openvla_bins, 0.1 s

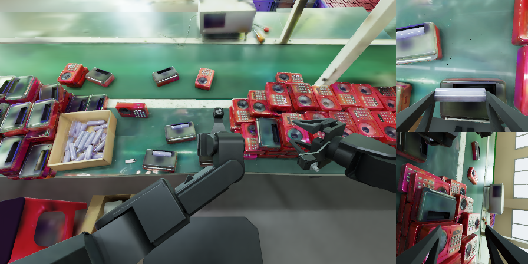R 261 1 470, -48 -37 79, -10 -88 -47, 57. L 46 43 589, -15 7 99, 99 2 15, 65. Base. Camera 605, 0 -50 -86

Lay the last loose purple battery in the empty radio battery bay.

128 128 128 128 128 128 147 131 129 127 130 128 130 60 128 128 128
